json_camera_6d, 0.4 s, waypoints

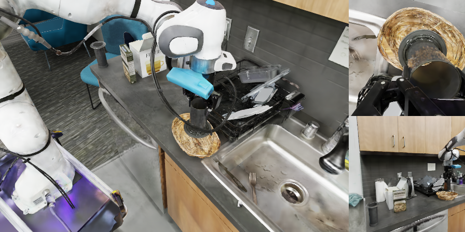R 86 -25 794, 0 71 70, -76 -45 46, 64. Camera 851, 0 -71 -70
{"arm": {"position": [0.086, -0.025, 0.794], "rotation": [-0.648, 0.532, -0.546, -0.762, -0.454, 0.462], "gripper": 0.064}}

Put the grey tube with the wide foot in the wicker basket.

{"arm": {"position": [0.084, 0.002, 0.818], "rotation": [-0.649, 0.532, -0.544, -0.761, -0.454, 0.464], "gripper": 0.025}}
